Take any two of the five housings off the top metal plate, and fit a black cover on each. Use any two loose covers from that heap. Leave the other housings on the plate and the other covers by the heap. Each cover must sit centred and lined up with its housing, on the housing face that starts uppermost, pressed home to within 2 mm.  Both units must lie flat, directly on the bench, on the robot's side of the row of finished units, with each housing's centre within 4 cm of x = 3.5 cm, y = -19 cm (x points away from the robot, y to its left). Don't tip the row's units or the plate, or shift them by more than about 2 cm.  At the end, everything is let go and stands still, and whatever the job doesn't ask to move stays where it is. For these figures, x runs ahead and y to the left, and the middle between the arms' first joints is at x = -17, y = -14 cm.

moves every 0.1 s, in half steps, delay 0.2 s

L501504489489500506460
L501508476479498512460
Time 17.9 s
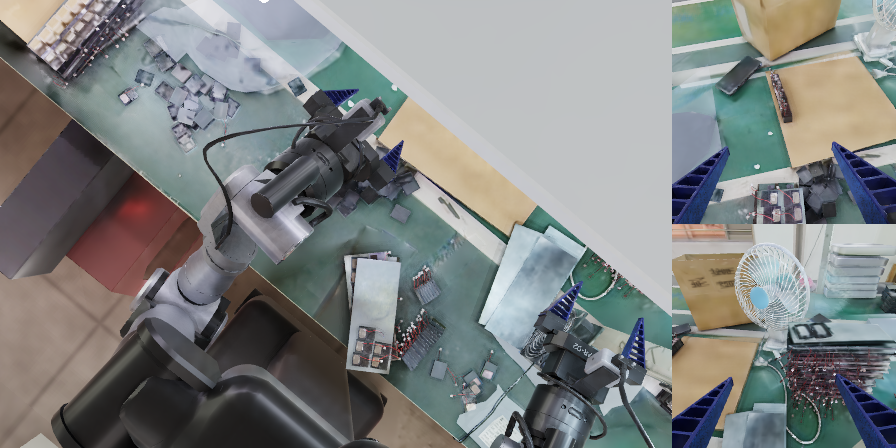C590 R606748223552526582585497447104e538742109 L519754294559560554565504425103e443747222

L505510452471494518460e529486564
L506518428466492525467e537480568
L512526403463494530479
L514530389458490531492
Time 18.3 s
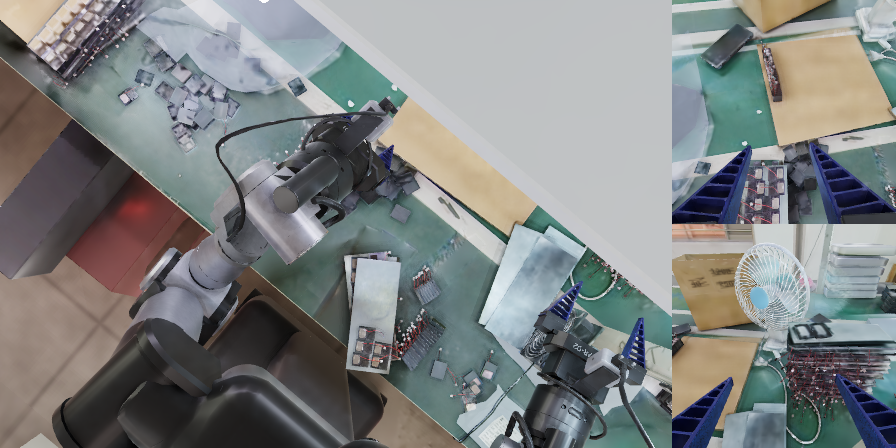C590 R606748223552526582585497447104e538742109 L519758284548578542569496428046e446743234

L496544377455488543500e490334708
L488554364452484549500e545354651
L481554364456480551500e578392594
L488546374462482546500e591438540
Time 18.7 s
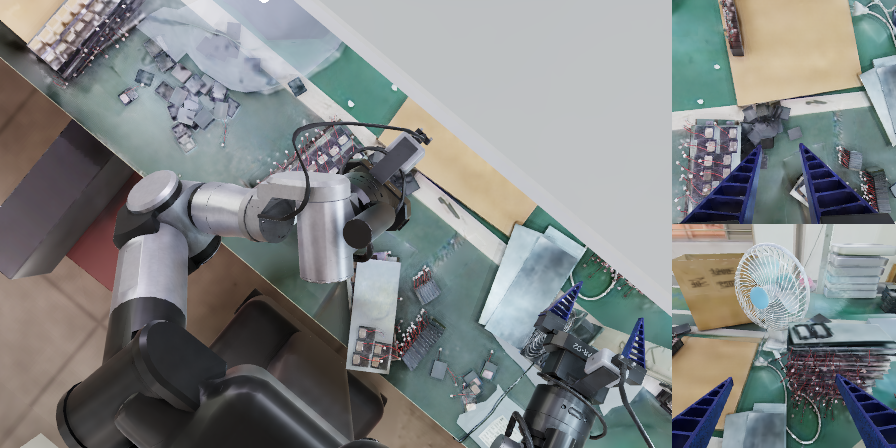C590 R606748223552526582585497447104e538742109 L524763261532593519573488433039e449728257

L502536388472488533500
L510534387474488526500
L509534383476490522500e567510472
L510534387479490522500
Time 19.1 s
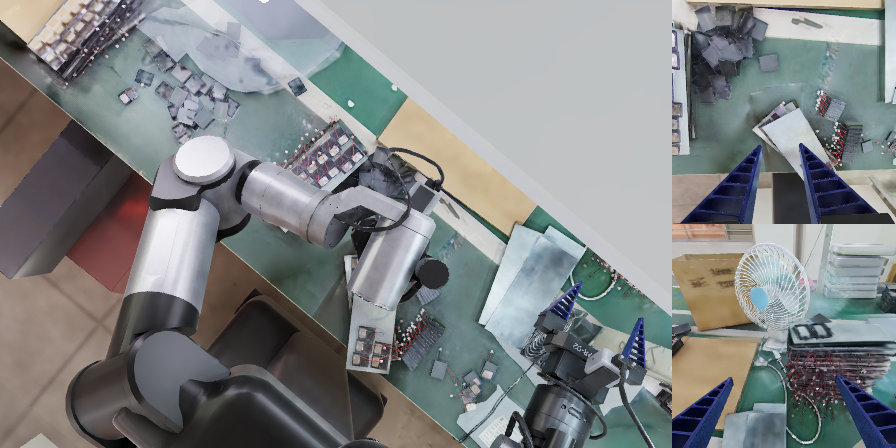C590 R606748223552526582585497447104e538742109 L523772235505600496583494445039e464720263

L506540390482488519500
L502546391484488518500
L498546414489490512500e528506477
L496540437495492507500e519494495
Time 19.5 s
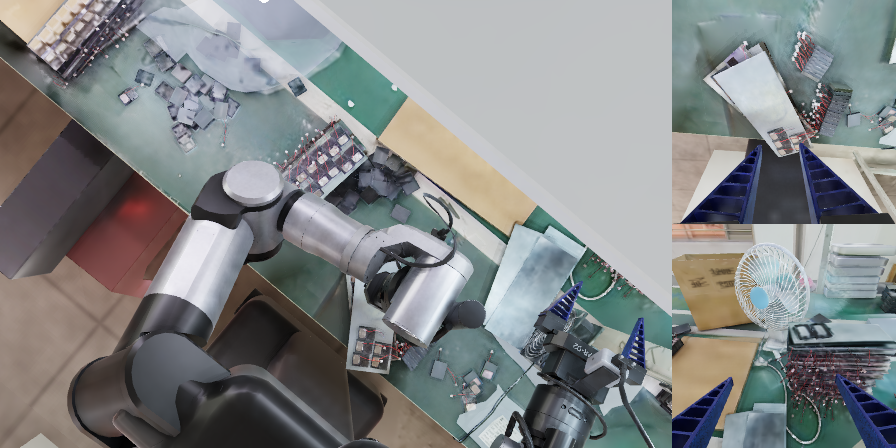C590 R606748223552526582585497447104e538742109 L525780212492598483588499453039e475723256

L496528470510496500500
L498518478515498493500
L498506488508502494500
L496502495e508486509
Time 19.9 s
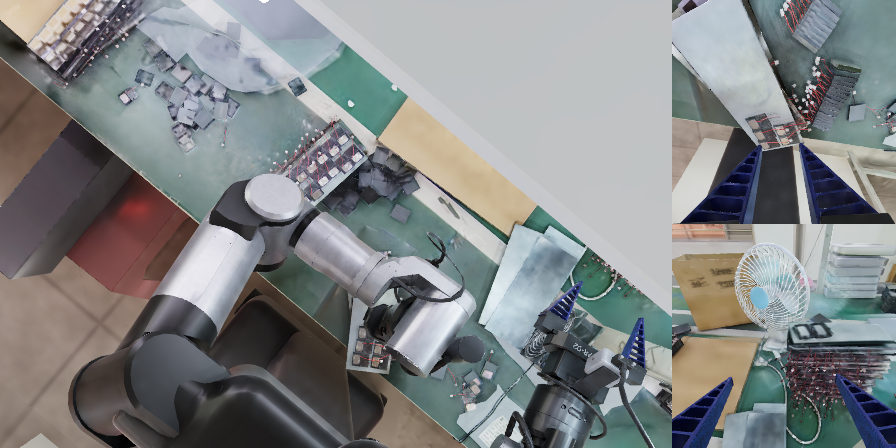C590 R606748223552526582585497447104e538742109 L524786203493599486591500458039e478724253

Le506486511
hold
hold
hold
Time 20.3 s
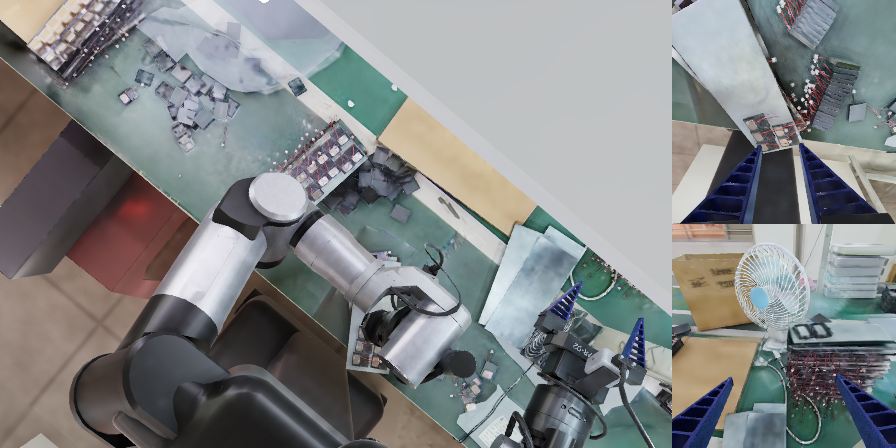C590 R606748223552526582585497447104e538742109 L524786202493599486590500457039e478723254

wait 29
L490506500500496500500
L481514502499492498500
L471522503496478495500e453500528
L467526503492466491500e431504532
L468530505492466491500
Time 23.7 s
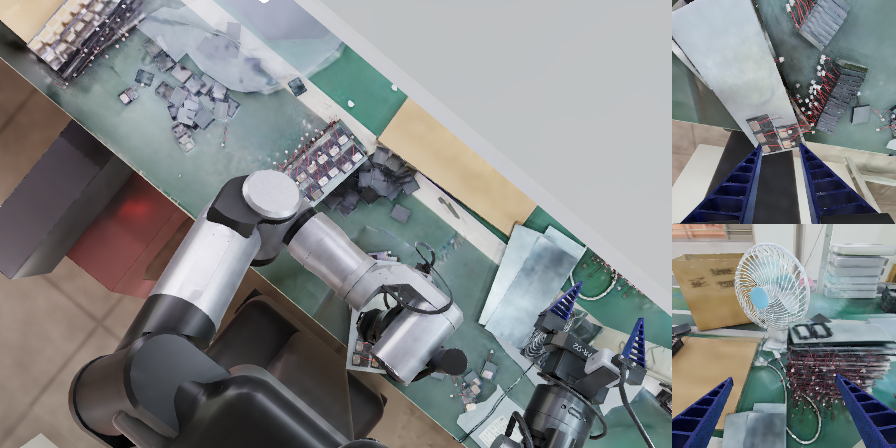C590 R606748223552526582585497447104e538742109 L521789203497599485594497465039e473724255

L469532499491466492500
L480524498493480495500
L488518497496492498500
L499508498
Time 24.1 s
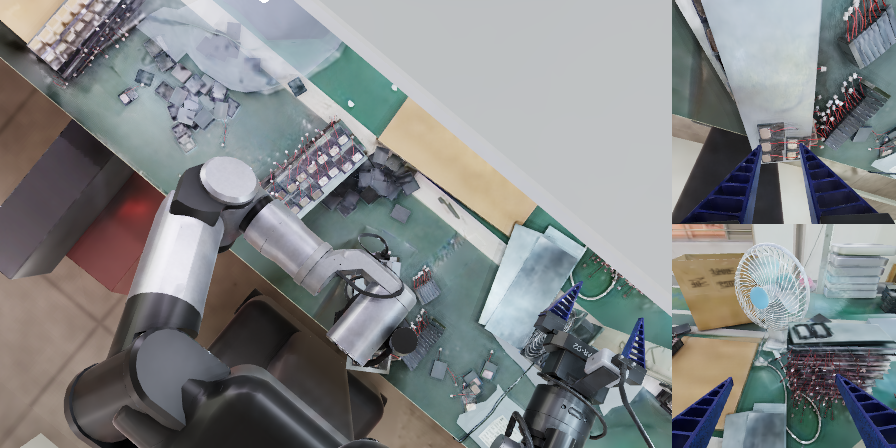C590 R606748223552526582585497447104e538742109 L516794204507598480599491487039e460726259

L496504498
hold
hold
hold
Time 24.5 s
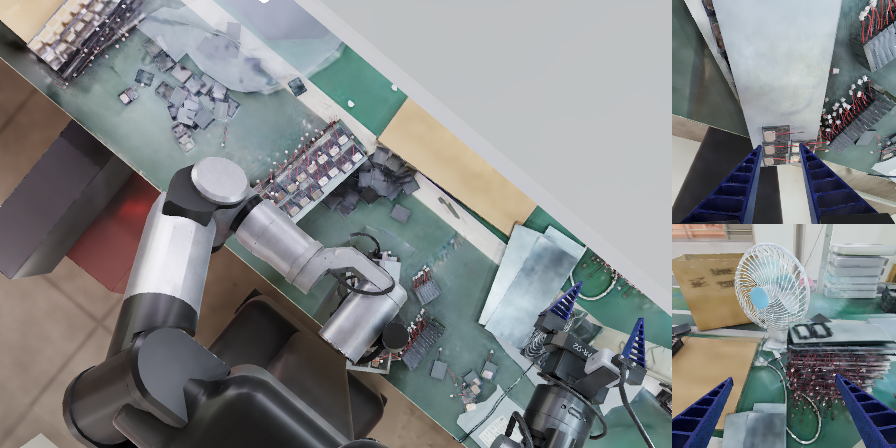C590 R606748223552526582585497447104e538742109 L516795204508598480599490488039e458727259

hold
L499506498
L499510498
L499508498
L499508498497500500500
L499510498
L497510503
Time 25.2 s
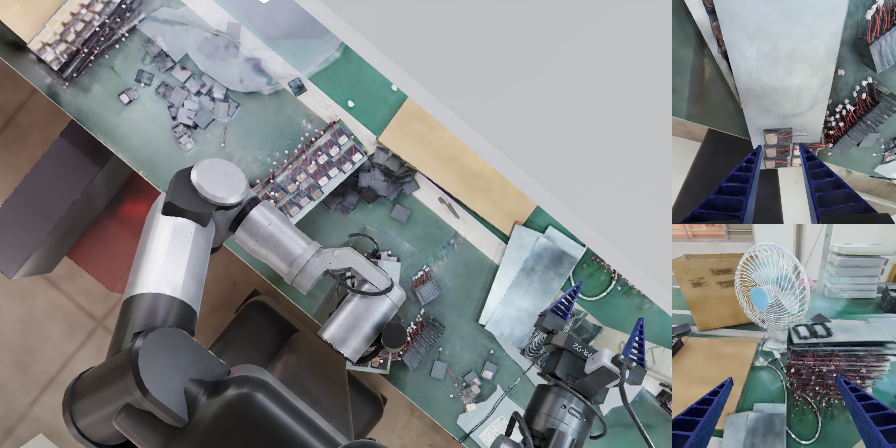C590 R606748223552526582585497447104e538742109 L516797203508597479599489488039e457727258

L498510501
L498512501
L497508500
L500506500
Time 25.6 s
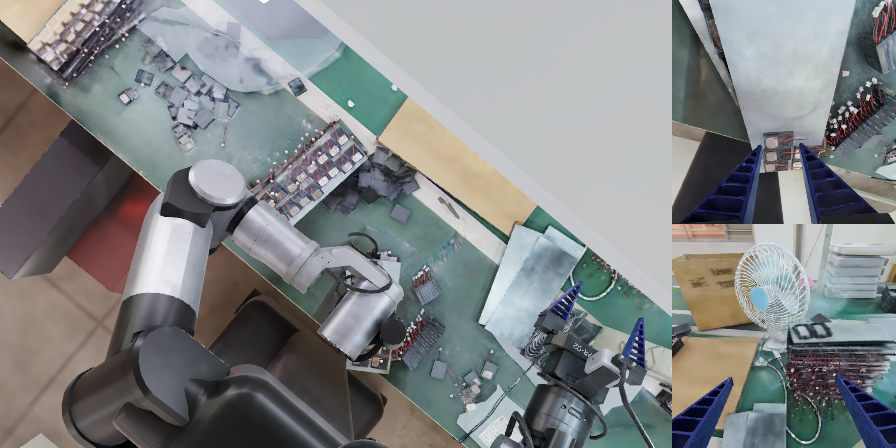C590 R606748223552526582585497447104e538742109 L515799203508597479599489488039e456728258

L502508499
L500508500
L499506498
L500502500500500500479
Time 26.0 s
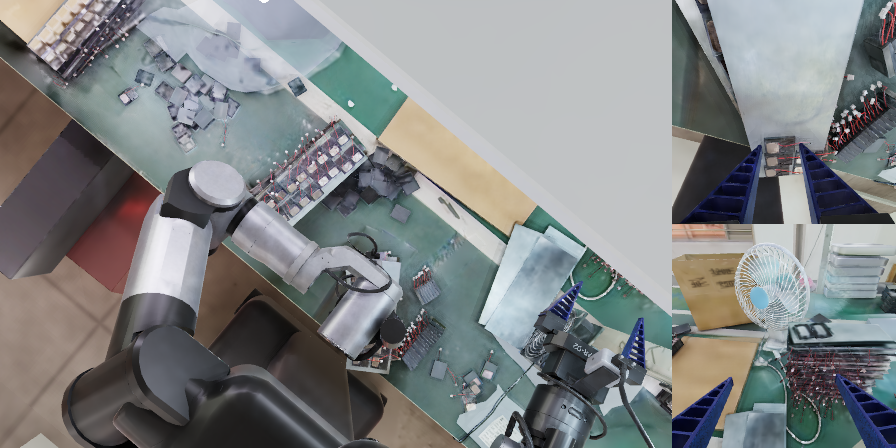C590 R606748223552526582585497447104e538742109 L515800203508597479599489488038e456728258

L500502500500500500479
L500502500500500500488
L500500500500500500491
L500500500500500500491
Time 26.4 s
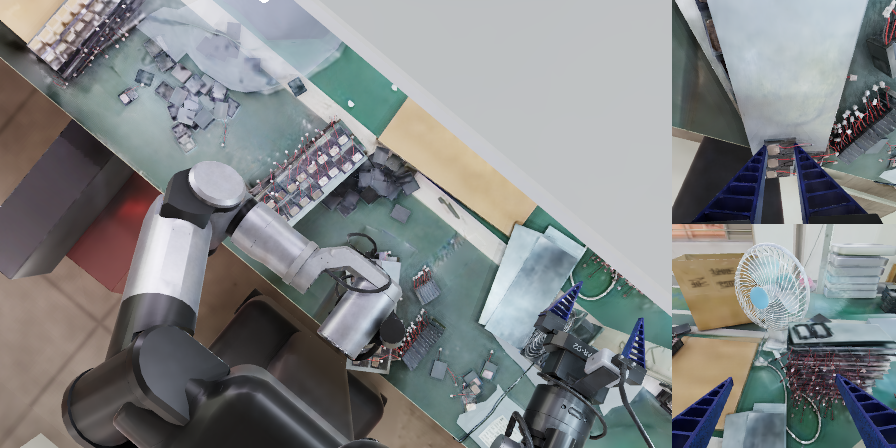C590 R606748223552526582585497447104e538742109 L515801203508597479599489488028e456728258

L500500500500500500490
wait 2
L501488502
L501476502
L515456522498496501490
L525442544500492503490
L551458582501490502490
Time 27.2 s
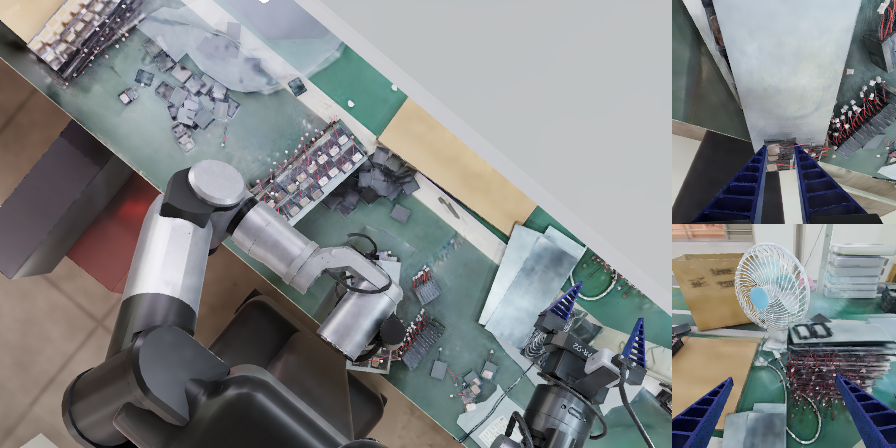C590 R606748223552526582585497447104e538742109 L515796204507597477599491489028e457726259

L564480605500490503490
L569494621501488504490
L570496619499488506490e538484503
L567508613499488506490e548490492
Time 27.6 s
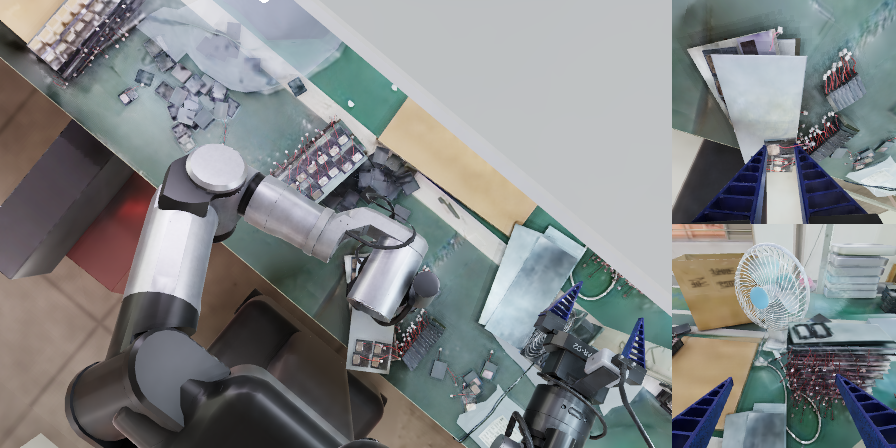C590 R606748223552526582585497447104e538742109 L526791223505597477600494495028e462721262

L564520608498488507490
L544546577499488506490
L528566547499486506490
L507556518498490507490
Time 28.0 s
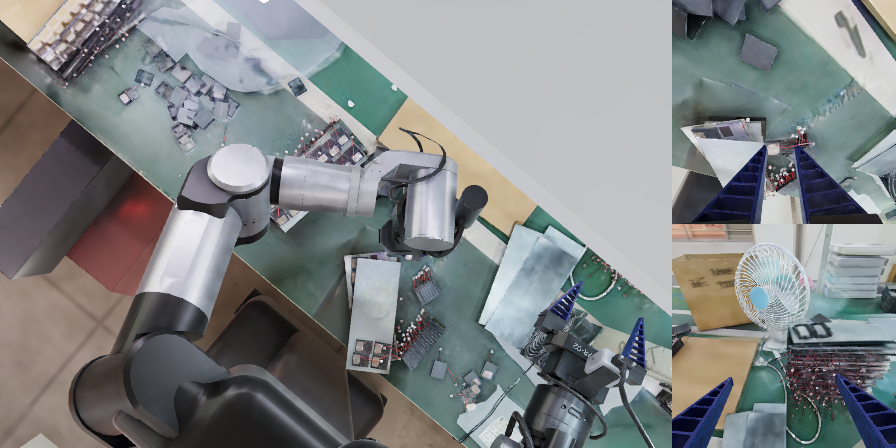C590 R606748223552526582585497447104e538742109 L538796243503597476600497502028e471719261

L502536509499492506490
L503518503
L503510500
L503504503
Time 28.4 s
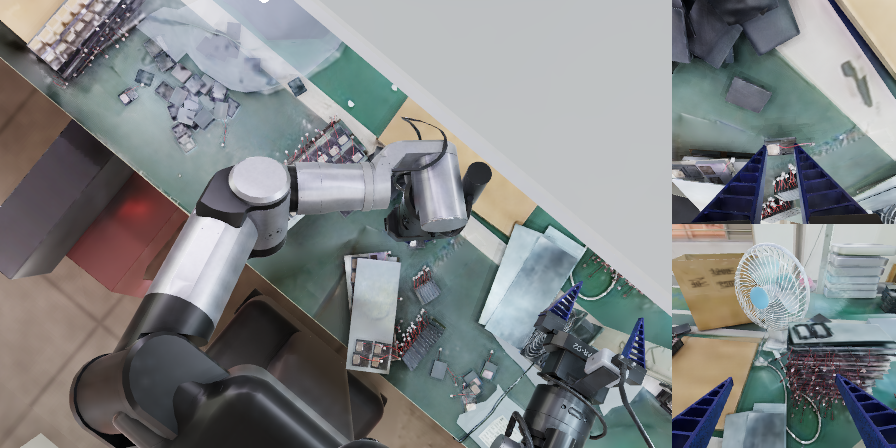C590 R606748223552526582585497447104e538742109 L539805245501597475600501507028e476720258

hold
hold
hold
hold
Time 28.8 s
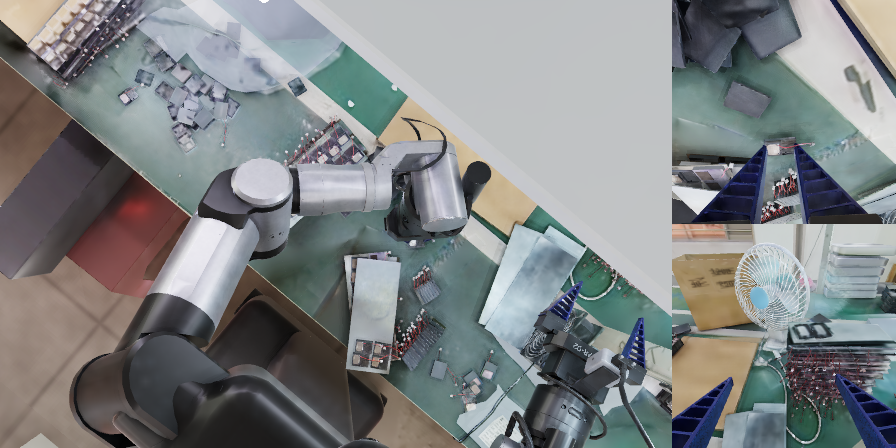C590 R606748223552526582585497447104e538742109 L539806245501597476600501507028e476720257

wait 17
L500500500500500500514
L500500500500500500513
L500488500502500499509
L500476500503502497500
L491462505515512496500
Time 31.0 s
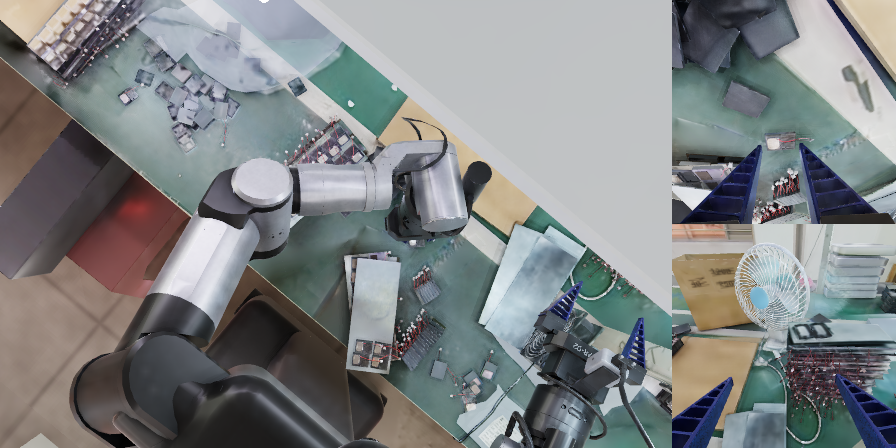C590 R606748223552526582585497447104e538742109 L539805245502597476600500507039e475720258

L486452508524520491500
L476454509533530487493
L464464513537534486493
L453478512538534487500
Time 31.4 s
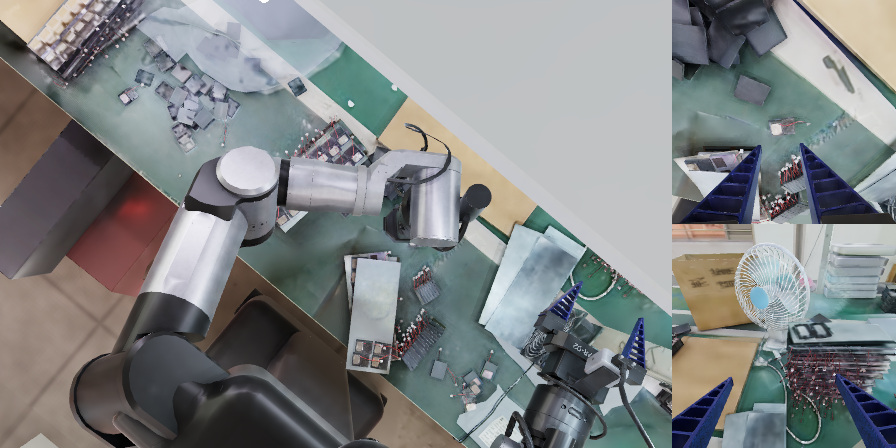C590 R606748223552526582585497447104e538742109 L537796248506599492600494494037e469717263

L450486514538534487500
L444494514537534488500
L446498515536532487500e431506507
L444500514537532486500e429510501
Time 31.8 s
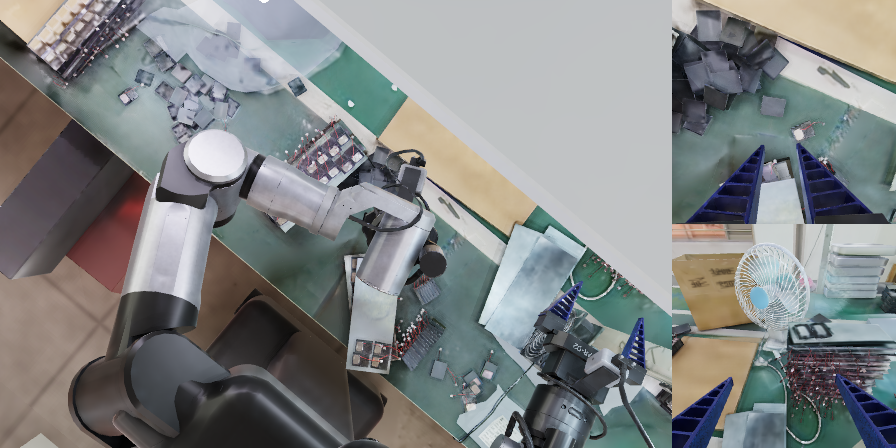C590 R606748223552526582585497447104e538742109 L528792252518597518594489467033e457715267

L443502512537532488500
L446508515537534488500
L449512520537534488500
L461524518529526492500
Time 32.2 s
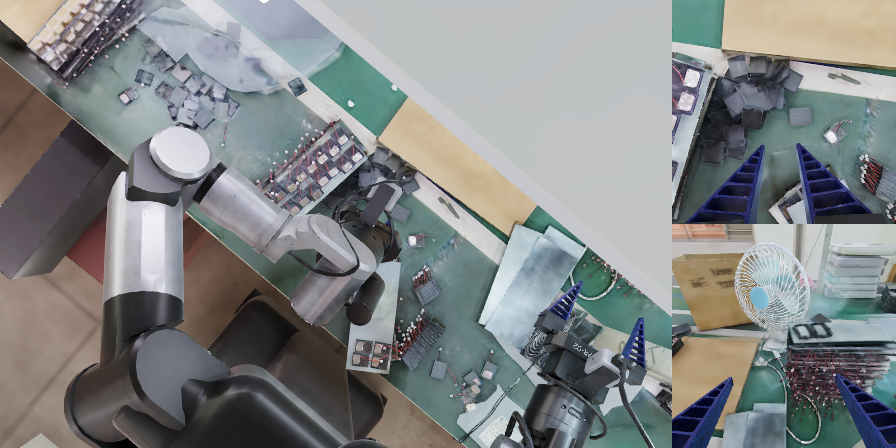C590 R606748223552526582585497447104e538742109 L519791258535585539582492443033e444716268

L478534518523520494500
L491528515513512497500
L493522511506504501500
L501508507e492508493
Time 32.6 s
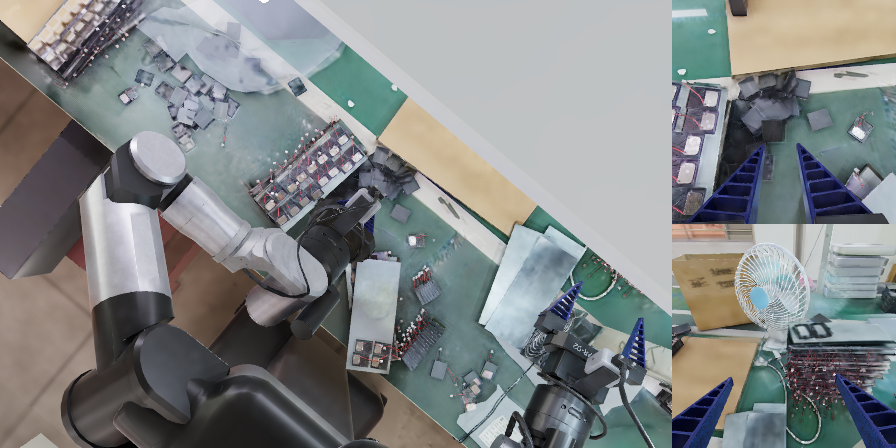C590 R606748223552526582585497447104e538742109 L515796261546575547571499430033e436716266

L497506500
hold
hold
hold
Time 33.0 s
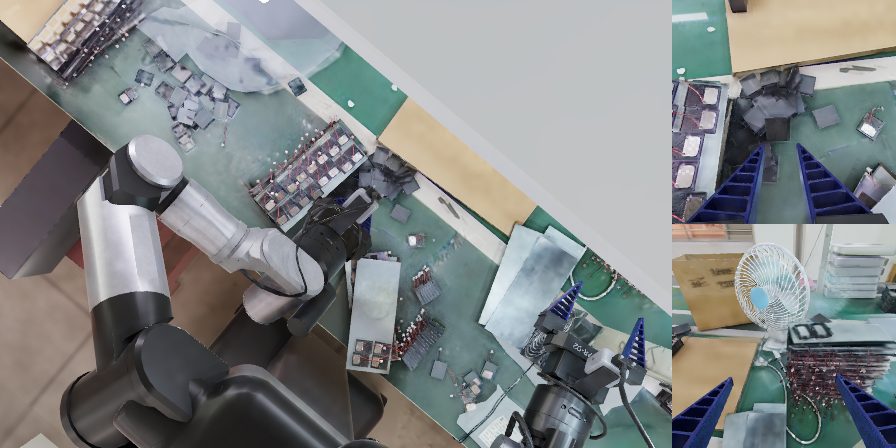C590 R606748223552526582585497447104e538742109 L515797262547575547571500429033e435717266

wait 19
L503502503
L503506507
L505506509
L505502506
L505502506
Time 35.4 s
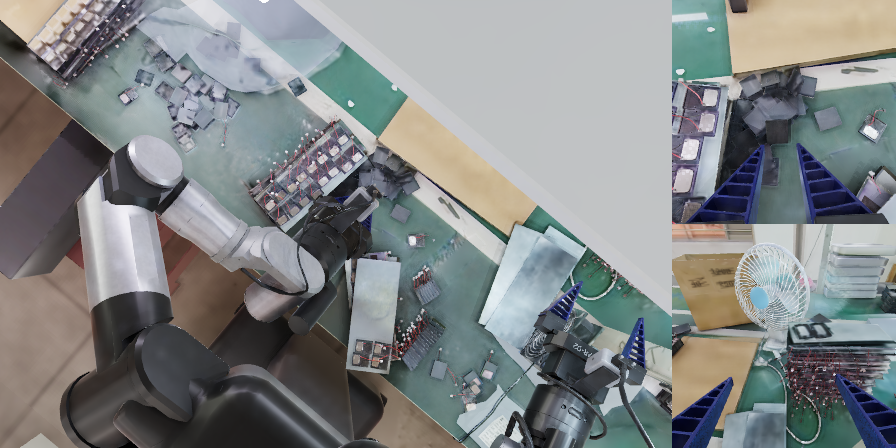C590 R606748223552526582585497447104e538742109 L515798263547575548571500430033e435717265

L506506508
L508506509
L505502506
L505502506
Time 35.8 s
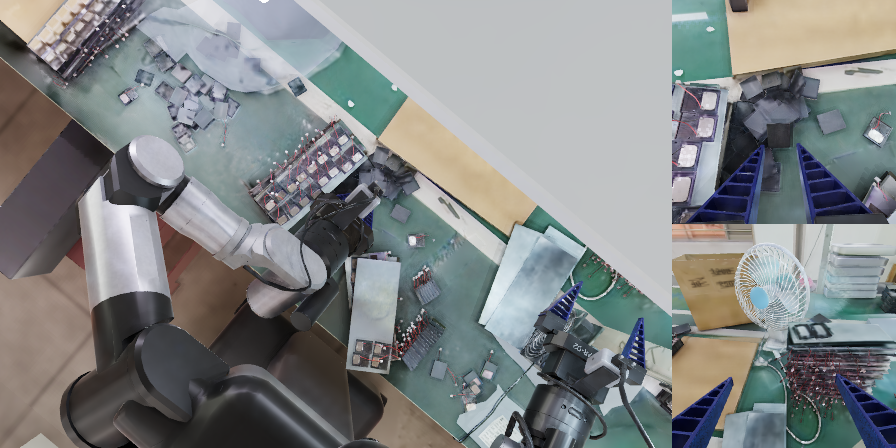C590 R606748223552526582585497447104e538742109 L516799264547575548571500430033e435717266

L506504508
L508506509
L505502506
L504504505
